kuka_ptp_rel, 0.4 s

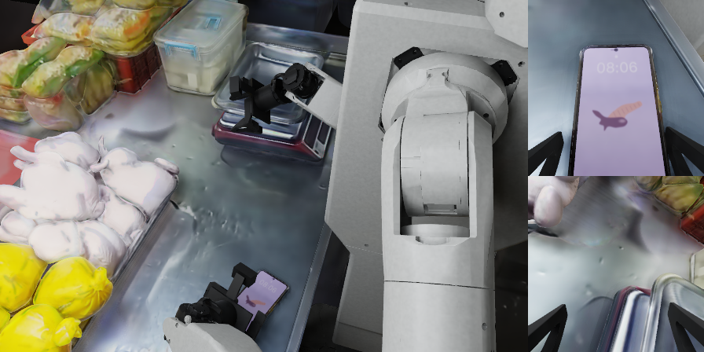R joints 21 2 -4 137 52 -46 48, 445 -227 182, 80 4 -60, 34 -86 39, 89. L joints -17 56 -20 -116 -2 -2 69, 262 194 19, -21 -68 -70, -95 31 -1, 89. Camera 60 661 911, 23 -67 -70, -95 -33 0

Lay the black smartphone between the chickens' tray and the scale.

R: GRIP(88.3)
L: PTP_REL {A1 0.13, A2 0.02, A3 -0.15, A4 0.55, A5 -0.28, A6 -0.60, A7 -0.01}
L: GRIP(58.9)
